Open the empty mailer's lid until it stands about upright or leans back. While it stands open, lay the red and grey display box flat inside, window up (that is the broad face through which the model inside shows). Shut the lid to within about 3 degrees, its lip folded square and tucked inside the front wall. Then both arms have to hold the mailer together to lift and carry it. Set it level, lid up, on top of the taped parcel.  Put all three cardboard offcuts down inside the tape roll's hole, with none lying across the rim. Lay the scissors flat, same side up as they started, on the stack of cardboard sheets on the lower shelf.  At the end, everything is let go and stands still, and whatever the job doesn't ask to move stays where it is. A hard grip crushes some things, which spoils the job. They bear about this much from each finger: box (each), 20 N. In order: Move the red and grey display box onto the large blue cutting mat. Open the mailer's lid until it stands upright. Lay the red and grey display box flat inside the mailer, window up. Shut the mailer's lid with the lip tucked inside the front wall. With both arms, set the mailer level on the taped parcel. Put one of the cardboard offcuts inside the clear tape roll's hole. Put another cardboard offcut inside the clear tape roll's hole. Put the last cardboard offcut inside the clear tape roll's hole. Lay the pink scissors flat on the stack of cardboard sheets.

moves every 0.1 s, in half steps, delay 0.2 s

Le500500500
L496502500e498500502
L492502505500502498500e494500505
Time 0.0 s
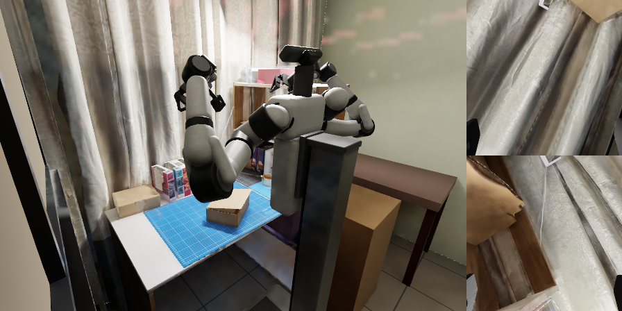C520 R552524536448562559415460466089e639555494 L457524456452563561457543421089e486555364

L487502509e489498507
L485502511500504500500e485498509
L483500516500506498500e481498510
L482502518500506498500e479496512
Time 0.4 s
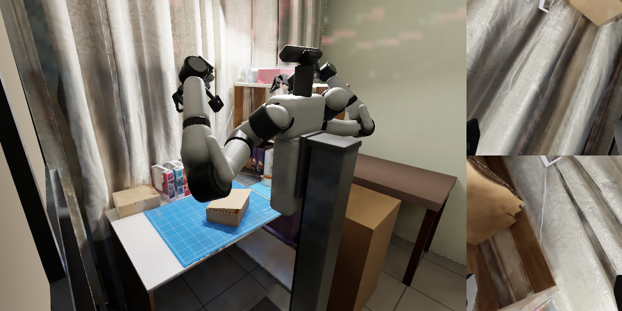C520 R552524536448562559415460466089e639555494 L455525457454564561456544421089e484555365

L478500520500506498500e477494514
L478502524500508498500e475494516
L476502528500508498500e471492517
L477504530500510498500e472490519
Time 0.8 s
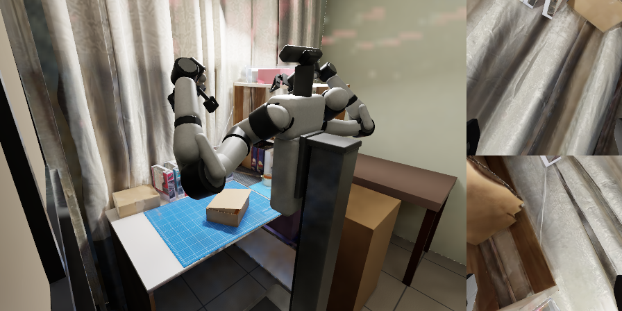C520 R552524536448562559415460466089e639555494 L451527461459567562454544423089e480554368

L477506532498510498500e470488521
L479506534498510498500e468486523
L483508538498512498500e468484523
L484510540496512498500e468482525
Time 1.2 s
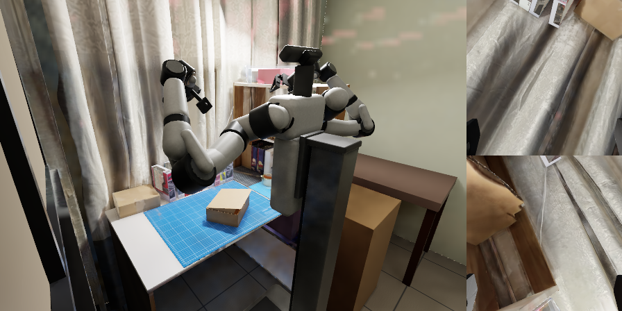C520 R552524536448562559415460466089e639555494 L446531468466569564450544425089e474552372

L486512539494514499500e466478525
L490512541492514499500e468476525
L492516541492514499500e470474525
L496518541492516501500e472474525
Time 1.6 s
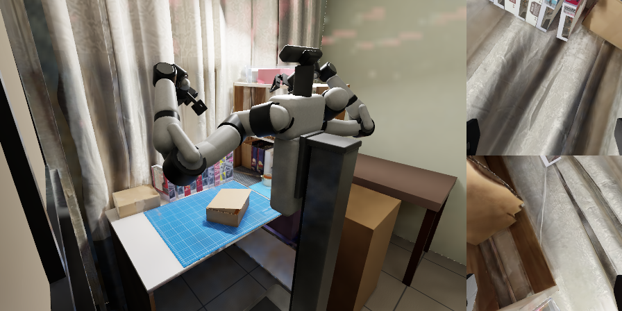C520 R552524536448562559415460466089e639555494 L444535476475574563445542428089e468548376

L499520538490516501500e474472524
L503524536488514501500e476468524
L507524532488516501500e478466522
L511528529486516501500e480466522
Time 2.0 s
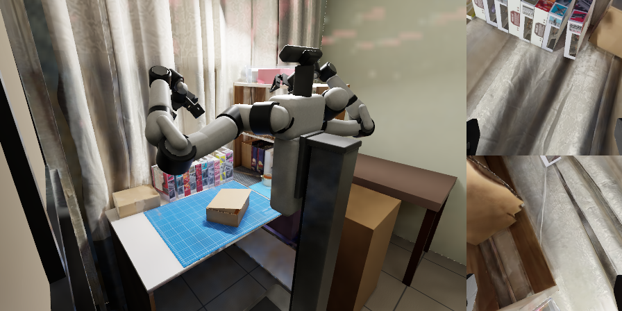C520 R552524536448562559415460466089e639555494 L444542484483580558437537431089e462543381

L512530525486516501500e482466522
L516530519486516503500e486464519
L517532514484516503500e488462517
L519534508482516502500e490462517
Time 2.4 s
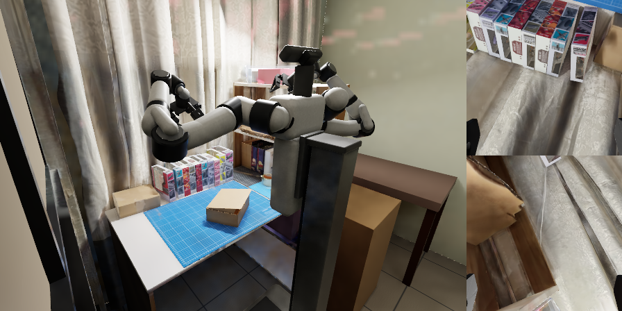C520 R552524536448562559415460466089e639555494 L448551489491586550430530436089e459537386

L518532502484516503500e491464515
L518532498484514505500e495464512
L521538492482514504500e497464510
L521536486482514504500e499466510
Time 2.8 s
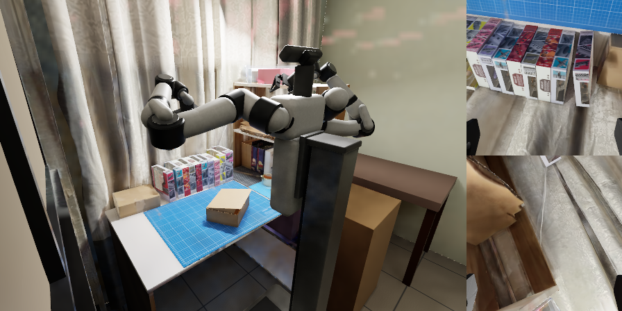C520 R552524536448562559415460466089e639555494 L453560489496592539422522441089e457530389

L516532482484514503500e501466508
L518532478484512503500e503466506
L516532474482512504500e504468504
L516528472484512503500e504470504
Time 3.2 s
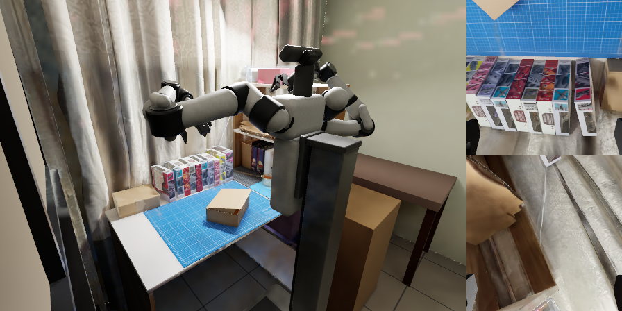C520 R552524536448562559415460466089e639555494 L458569485499596527417514446089e457524390

L514526473486510503500e506474501
L513524471486510503500e506476499
L513524467486508503500e506478499
L507520471488506503500e508480497
